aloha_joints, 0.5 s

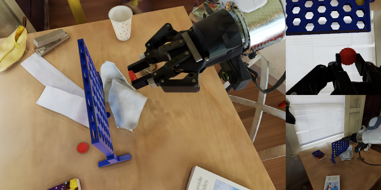R joints -108 16 111 -143 -129 135 137, 605 -53 311, 83 -43 -36, 47 88 4, 30. Camera 714 81 587, -30 -32 -90, -73 68 -1
[-1.891, 0.272, 1.934, -2.500, -2.253, 2.351, 2.399, 0.34]

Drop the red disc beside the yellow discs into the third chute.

[-2.168, -0.237, 2.135, -2.323, -2.446, 2.453, 2.892, 0.00]
